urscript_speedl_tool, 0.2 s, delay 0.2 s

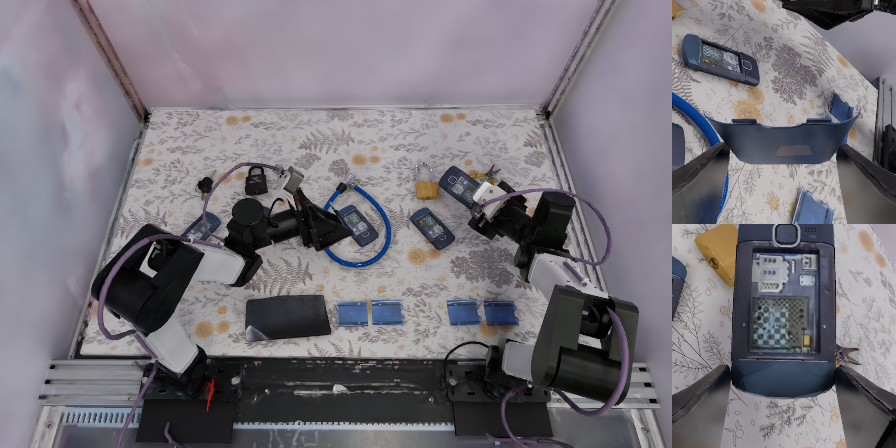R 305 823 531, -49 33 81, 58 -57 59, 57. L -3 787 461, 94 0 35, 28 -60 -75, 58. Camera 950, -2 86 50, 100 2 0

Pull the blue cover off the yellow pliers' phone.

speedl(in_tool([-0.197, 0.069, -0.058, 0.02, -0.25, 1.02]), a=5) # right
rq_move(209) # right
speedl(in_tool([-0.014, 0.038, -0.006, -0.53, -0.13, 0.90]), a=5) # left
rq_move(203) # left
